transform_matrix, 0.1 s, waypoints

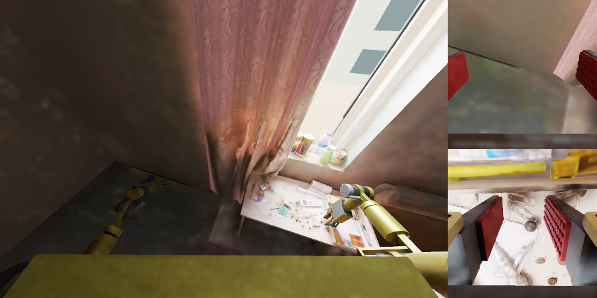R 385 -648 28, 0 1 -100, -94 33 0, 35. L 575 408 188, 76 -2 -65, 0 -100 2, 83. Base. Camera 58 0 973, 71 0 -70, 0 -100 1
right matrix: -0.329 -0.944 0.003 0.385 -0.944 0.329 0.005 -0.648 -0.006 -0.001 -1.000 0.028; gripper: 0.035
left matrix: 0.651 -0.001 0.759 0.575 0.017 -1.000 -0.015 0.408 0.758 0.023 -0.651 0.188; gripper: 0.083
base: 0.000 0.000 0.000

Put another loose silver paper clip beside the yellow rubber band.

right matrix: -0.321 -0.947 -0.004 0.384 -0.947 0.321 0.006 -0.653 -0.004 0.006 -1.000 0.021; gripper: 0.037
left matrix: 0.652 0.000 0.758 0.575 0.017 -1.000 -0.015 0.408 0.758 0.022 -0.652 0.187
